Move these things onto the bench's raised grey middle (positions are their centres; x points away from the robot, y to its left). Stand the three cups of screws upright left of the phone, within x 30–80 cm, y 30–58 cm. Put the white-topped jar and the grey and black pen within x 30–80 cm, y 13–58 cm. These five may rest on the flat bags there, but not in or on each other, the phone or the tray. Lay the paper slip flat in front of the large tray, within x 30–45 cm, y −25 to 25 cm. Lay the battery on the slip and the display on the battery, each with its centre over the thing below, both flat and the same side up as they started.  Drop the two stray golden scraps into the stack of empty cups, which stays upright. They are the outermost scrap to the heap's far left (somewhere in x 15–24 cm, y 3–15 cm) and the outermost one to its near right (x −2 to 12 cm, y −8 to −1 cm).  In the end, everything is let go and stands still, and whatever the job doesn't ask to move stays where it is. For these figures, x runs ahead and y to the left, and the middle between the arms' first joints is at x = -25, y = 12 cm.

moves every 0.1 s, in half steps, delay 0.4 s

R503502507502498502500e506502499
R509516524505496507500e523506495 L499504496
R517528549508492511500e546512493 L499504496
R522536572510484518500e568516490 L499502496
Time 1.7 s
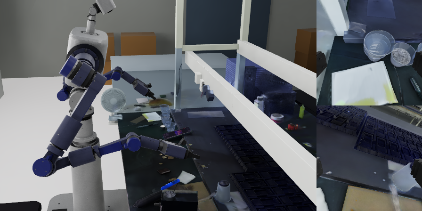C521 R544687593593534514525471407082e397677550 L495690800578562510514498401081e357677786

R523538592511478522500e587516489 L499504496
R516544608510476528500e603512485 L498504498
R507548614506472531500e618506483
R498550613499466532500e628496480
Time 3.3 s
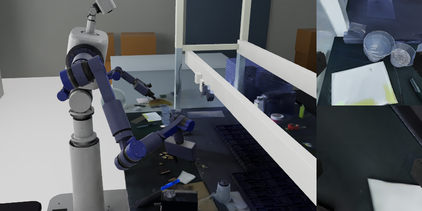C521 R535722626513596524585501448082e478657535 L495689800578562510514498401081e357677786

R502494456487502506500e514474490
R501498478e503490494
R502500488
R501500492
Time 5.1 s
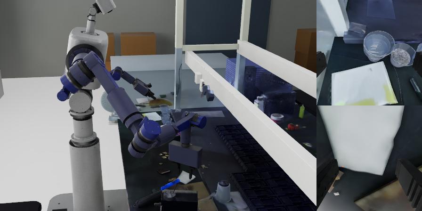C521 R534721605500600500586500449046e488643531 L495689800578562510514498401081e357677786

R498508502
R498508502
R498506502500502500500
R498506502
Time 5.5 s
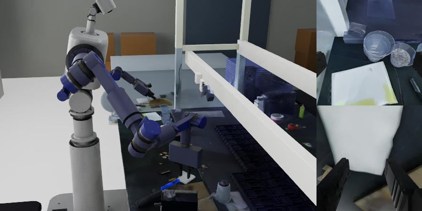C521 R534721605500600501586500449032e488643531 L495689800578562510514498401081e357677786

R498508502
R498508502
R498508502
R498508502
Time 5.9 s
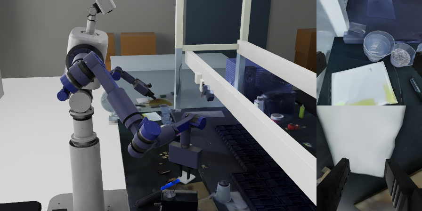C521 R534722605500600501586500448031e488644531 L495689800578562510514498401081e357677786

R498506502500502500500
R498506500
R500506500
R500504500
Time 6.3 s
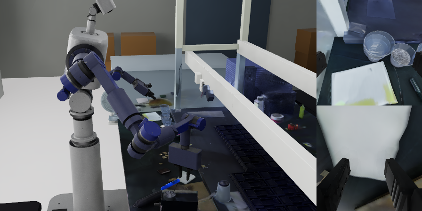C521 R533724606500600501586500448031e488645531 L495689800578562510514498401081e357677786

R500504500
R500506500
R500506500
R498506500
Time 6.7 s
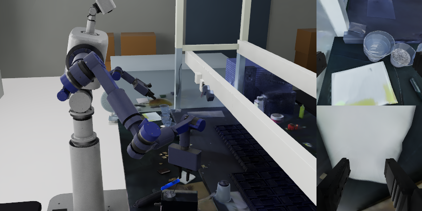C521 R533725606500600501585500447031e487645532 L495689800578562510514498401081e357677786

R500506500
R500504500
R500500500
hold
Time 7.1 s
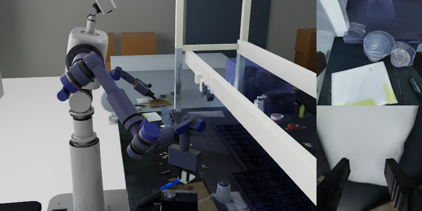C521 R533726606500600501585500447031e487646532 L495689800578562510514498401081e357677786

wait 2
R500500502
R502500502
R503500507
R504500511
R504498513
R504498513
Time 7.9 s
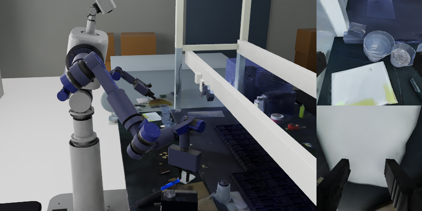C521 R533726606500600500585500447031e487646532 L495689800578562510514498401081e357677786

R504498511
R504498511
R502500510
R502500510
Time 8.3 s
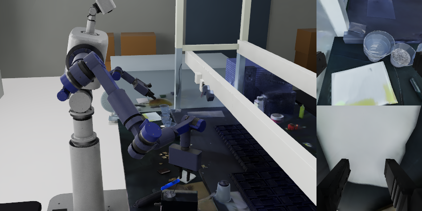C521 R534726608500600500585500448031e488646534 L495689800578562510514498401081e357677786

R501490506
R501478504
R497472495
R494468489
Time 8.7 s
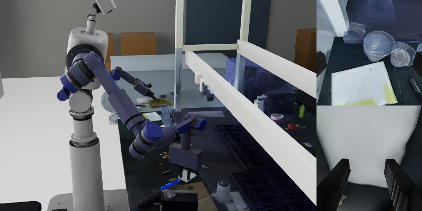C521 R535726610500600500585500448031e489647535 L495689800578562510514498401081e357677786

R495482491
R498498498
R500506500
R500508500
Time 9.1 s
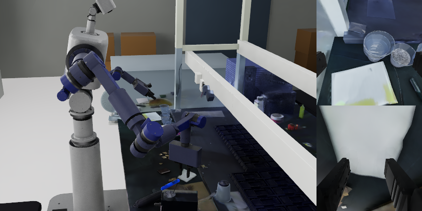C521 R534721610500600500585500448031e490646535 L495689800578562510514498401081e357677786

R500500500
R500500500
hold
hold
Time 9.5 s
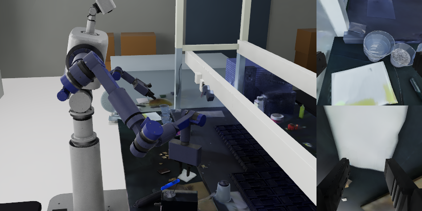C521 R534721609500600500585500448031e490645534 L495689800578562510514498401081e357677786

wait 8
R498502500500500500540
R498506498500500500540
R498506498500500500533
R496506497500500500516
R496506497
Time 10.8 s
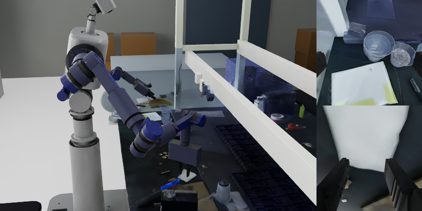C521 R534721609500600501585500448038e490645534 L495689800578562510514498401081e357677786

R498506498
R496508497
R496506497
R498506498500502500500
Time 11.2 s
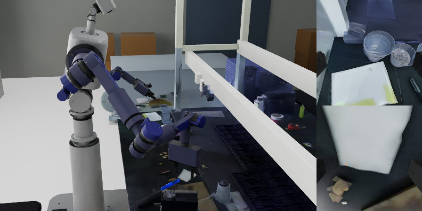C521 R533722609500600501585500447077e489645534 L495689800578562510514498401081e357677786

R498506498
R496506497
R496506497
R498506498
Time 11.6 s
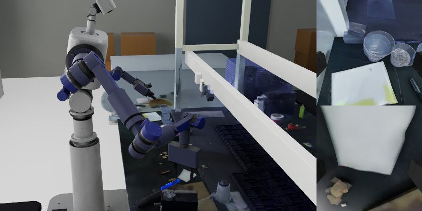C521 R533724609500600501585500447077e489646533 L495689800578562510514498401081e357677786

R498506498
R498506500
R500506500
R500504500
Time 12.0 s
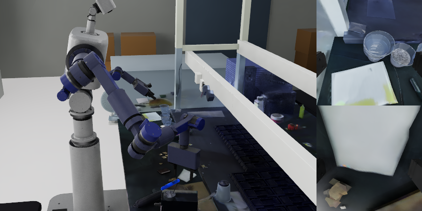C521 R533725608500600501585500447077e488646533 L495689800578562510514498401081e357677786

R500504500
R500506500
R500506500
R498506500
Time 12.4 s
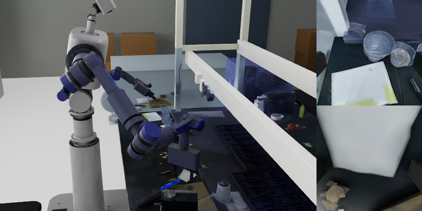C521 R533726608500600501585500447077e488646533 L495689800578562510514498401081e357677786

R500500500
R500500500
hold
hold
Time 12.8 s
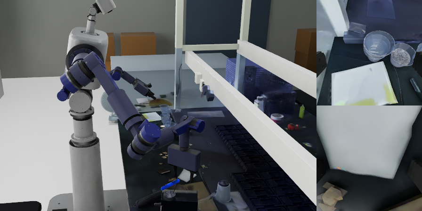C521 R533727608500600501585500447077e487647533 L495689800578562510514498401081e357677786

R500502500500500500476
R500502500500500500476
R498502500500500500486
R498500500500500500493
R500500498500500500493
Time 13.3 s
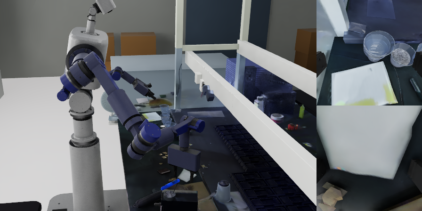C521 R533727608500600501585500447072e487647533 L495689800578562510514498401081e357677786

R500502500500500500493
R498476500
R498448500
R502418500
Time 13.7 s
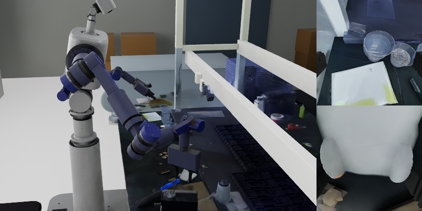C521 R533727608501600501585500447060e488646533 L495689800578562510514498401081e357677786

R502396500
R539412508507512493490
R576436517514526486490
R549468511507516491490
